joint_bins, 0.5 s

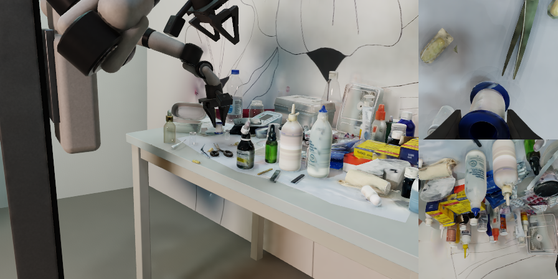R joints 51 82 115 -136 24 -66 -92, 281 -253 369, 57 1 -82, 2 100 3, 89. L joints -50 40 -67 -99 -12 39 -56, 470 110 72, 13 -9 -99, -98 13 -14, 29. Camera -205 -1116 401, 45 85 -27, 89 -46 1

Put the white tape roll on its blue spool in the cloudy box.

128 128 128 128 128 128 128 253 124 167 129 129 117 53 128 66
